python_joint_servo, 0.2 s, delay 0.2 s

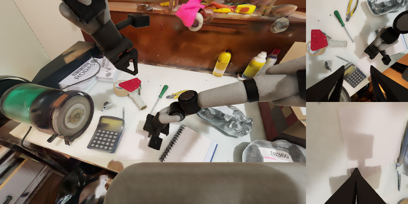R joints -67 29 -94 -104 -27 -8 -38, 348 78 13, -4 40 -91, 18 90 39, 0. L joints -97 73 -67 -124 79 64 -26, 401 131 319, 25 -34 -91, -82 -58 -1, 50. Torso joints 702. Base. Camera 63 60 517, 70 0 -72, 0 -100 0
right.servo_j([-1.175, 0.504, -1.646, -1.809, -0.473, -0.137, -0.664])
right.gripper.move(0.000)
left.servo_j([-1.688, 1.267, -1.175, -2.163, 1.379, 1.114, -0.458])
left.gripper.move(0.050)
torso.move(0.702)
base.move(0.000, 0.000, 0.000)

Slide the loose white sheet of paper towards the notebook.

right.servo_j([-1.185, 0.525, -1.638, -1.796, -0.472, -0.160, -0.660])
